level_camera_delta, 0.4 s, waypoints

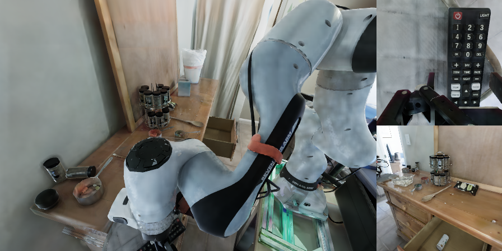R -53 506 171, -1 100 0, 64 1 -76, 72. Camera 817, 3 55 84, 100 -6 0

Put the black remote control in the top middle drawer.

R500500500500500500456
